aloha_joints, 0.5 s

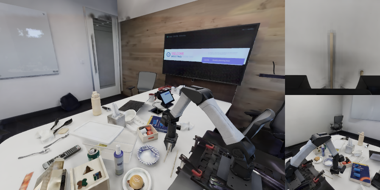R joints -17 142 77 -24 5 60, 355 -80 15, -2 -8 -100, -97 -23 4, 29. Camera 87 534 648, 62 -71 -34, -75 -66 3
[-0.289, 2.485, 1.336, -0.420, 0.082, 1.049, 0.39]

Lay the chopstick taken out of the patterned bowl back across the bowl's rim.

[-0.289, 2.488, 1.338, -0.403, 0.082, 1.044, 0.39]
